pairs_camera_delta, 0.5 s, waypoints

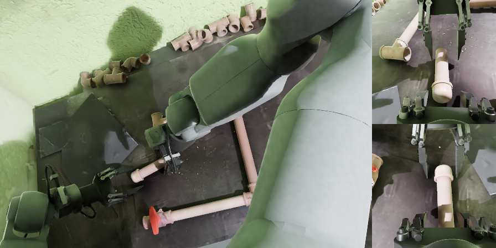R -69 116 890, -25 45 86, -44 -84 32, 53. L -144 156 905, 77 -20 60, 44 85 -28, 57. Camera 847, -26 -36 -90

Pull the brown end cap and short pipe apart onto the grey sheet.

R: position x=+0 y=+3 z=+11 rotation rx=+0.0 ry=-0.2 rz=-0.2 grip=+1 | L: position x=-1 y=+0 z=+0 rotation rx=+0.1 ry=+0.4 rz=-0.1 grip=+1
